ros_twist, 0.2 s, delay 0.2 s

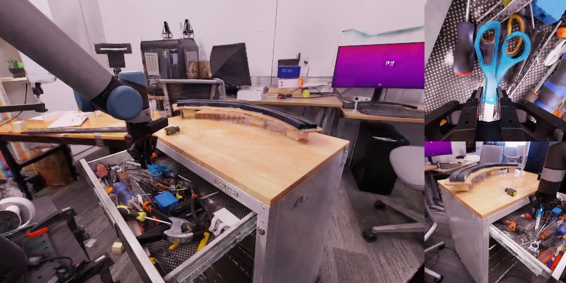R 412 170 -54, -1 0 -100, -88 -47 1, 17. Camera 188 -482 294, 58 72 -39, 77 -64 -3

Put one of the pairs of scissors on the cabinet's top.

twist: {linear: {x: 0.004, y: 0.000, z: 0.007}, angular: {x: 0.00, y: 0.00, z: 0.00}}
gripper: {position: 0.000}
